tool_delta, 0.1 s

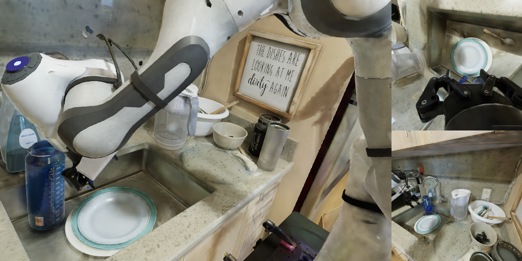R -175 403 538, 23 85 47, -38 52 -76, 88. Camera 661, 7 41 91, 99 -17 0

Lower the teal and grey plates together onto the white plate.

R522464476494503503500
